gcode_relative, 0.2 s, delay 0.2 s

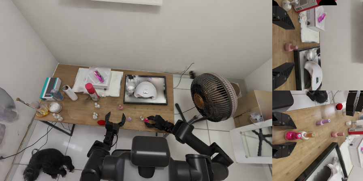R 344 -44 36, 32 63 -71, 89 -45 0, 41. L 370 206 131, 92 -5 -38, -6 -100 -2, 96. Camera 32 58 1183, 46 1 -89, 5 -100 2

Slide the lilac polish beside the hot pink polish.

T1 G91 G1 X-0.4 Y-12.9 Z8.1 A1.1 B-0.6 C-0.4 S70.8
T2 G91 G1 X-3.5 Y-9.4 Z-4.9 A0.2 B2.7 C2.5 S73.1
